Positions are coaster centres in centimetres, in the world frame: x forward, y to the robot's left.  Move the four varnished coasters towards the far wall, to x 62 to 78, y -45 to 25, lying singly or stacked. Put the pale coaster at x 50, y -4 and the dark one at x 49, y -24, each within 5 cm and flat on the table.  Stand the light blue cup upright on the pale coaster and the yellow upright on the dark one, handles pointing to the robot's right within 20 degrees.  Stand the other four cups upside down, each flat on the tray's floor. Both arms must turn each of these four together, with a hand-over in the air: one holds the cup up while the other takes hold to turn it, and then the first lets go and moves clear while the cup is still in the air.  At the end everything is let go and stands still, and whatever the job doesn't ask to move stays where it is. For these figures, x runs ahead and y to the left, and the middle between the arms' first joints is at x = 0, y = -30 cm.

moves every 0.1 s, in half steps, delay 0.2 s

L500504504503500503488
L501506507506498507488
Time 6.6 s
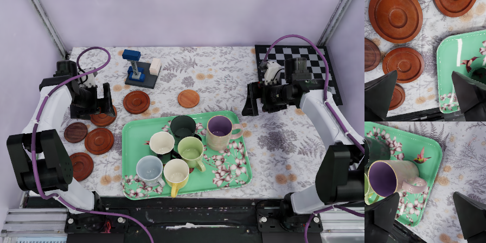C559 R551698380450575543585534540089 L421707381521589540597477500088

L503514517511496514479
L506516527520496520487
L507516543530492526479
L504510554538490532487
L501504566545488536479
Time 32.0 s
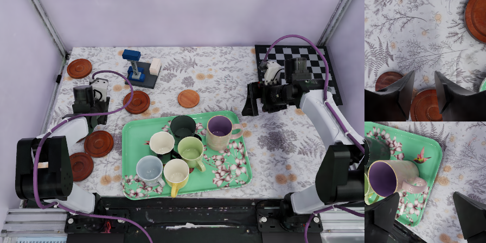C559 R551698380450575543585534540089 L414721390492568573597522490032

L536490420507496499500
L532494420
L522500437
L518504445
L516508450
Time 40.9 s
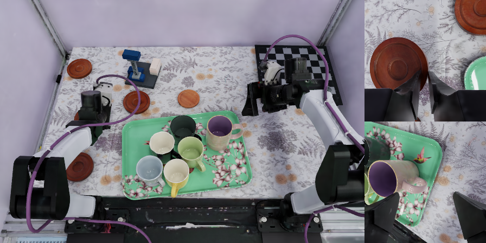C559 R551698380450575543585534540089 L417717386488567573597524494011

L484486570506508496490
L482486569506508496490
L481486572506508496490
L473486589506508496490
L481490568504508495490
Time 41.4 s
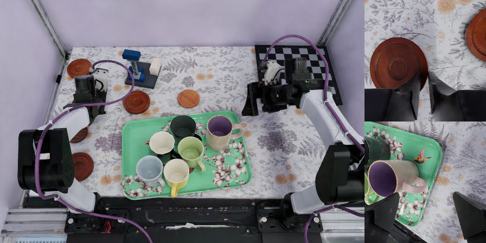C559 R551698380450575543585534540089 L412716401490567574597524492011

L480492564502508495490
L481490566502508495490
L473490584502508496490
L480496559500506496490
L481502553497508497490
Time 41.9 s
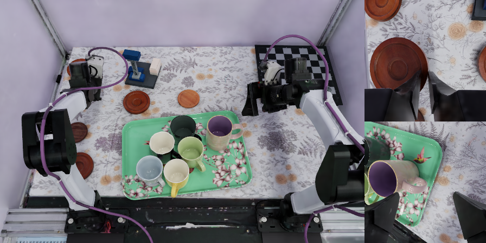C559 R551698380450575543585534540089 L406715416491565576597524492011

L481502553495508496490
L474498574498508495490
L479500556498506495490
L480506550496506494490
L481508553494508493490
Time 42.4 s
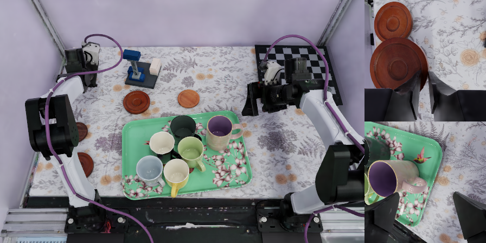C559 R551698380450575543585534540089 L400714430491563577597524491011

L476504573496508494490
L482506551496506494490
L480520544494506495490
L482528545492508494490
L477526562496508494490
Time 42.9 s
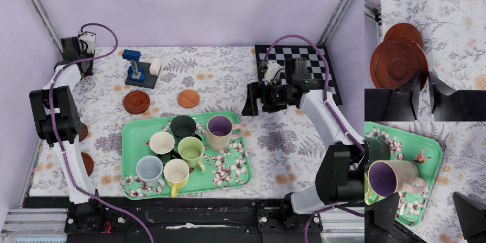C559 R551698380450575543585534540089 L395715443492563577596524490011

L476546559496508494490
L480562546494506493490
L488552527494506493490
L496550514494506493490
L501544507496506494490
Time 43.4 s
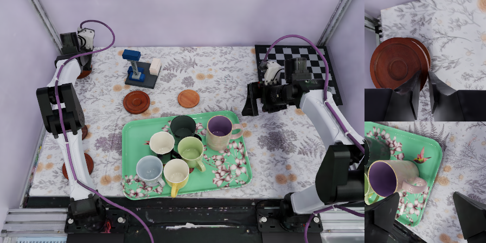C559 R551698380450575543585534540089 L390722456493564577596524489011

L501530507500506496490
L501524507502506495490
L501520503502504495490
L503520499501504494490
L502520496498504495522
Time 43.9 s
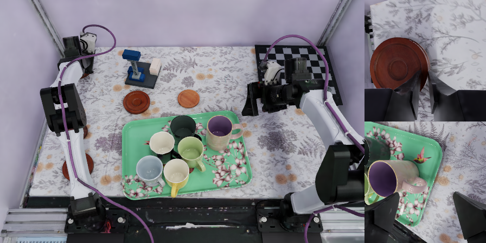C559 R551698380450575543585534540089 L389728457494565576596524487011

L502522495498504495522
L502522495498504495520
L502522495496504494500
L503522493496502494500
L504522491495502496500
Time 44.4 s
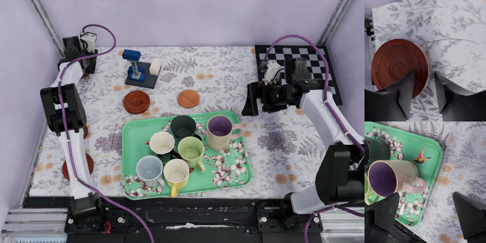C559 R551698380450575543585534540089 L389728458494564577596524487032

L505514494
L505502489
L506490487495500498500
L506460483495500498500
L503434479495500498500
